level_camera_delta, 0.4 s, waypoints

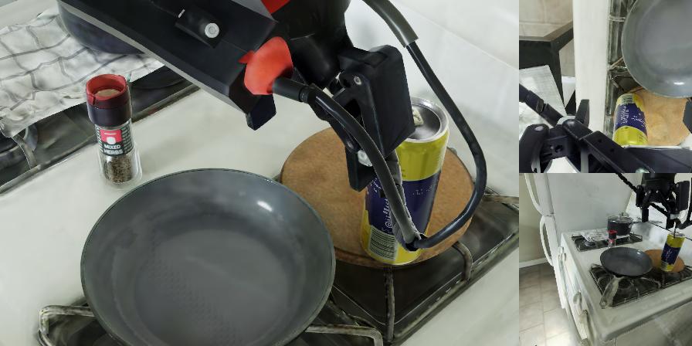R 34 356 390, 17 98 4, -68 9 72, 88. Camera 597, 0 69 72, 100 0 0

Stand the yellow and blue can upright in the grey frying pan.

R565503570516510498500
